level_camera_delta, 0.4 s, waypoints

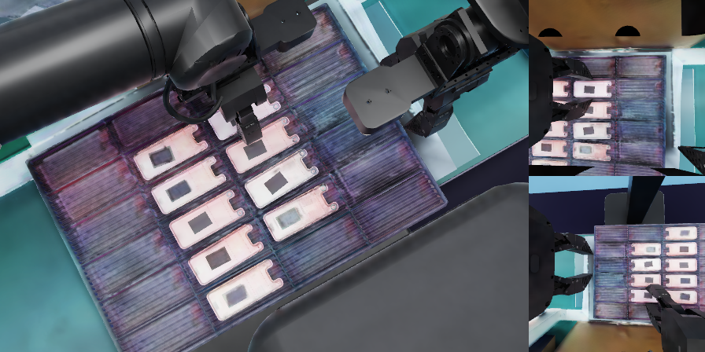R 181 653 200, 0 100 0, -49 0 87, 50. L -40 728 207, 0 100 1, 49 0 -87, 50. Camera 755, 0 99 16, 100 0 0

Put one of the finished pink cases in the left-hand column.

R480505476500500500499 L500502500500500500482
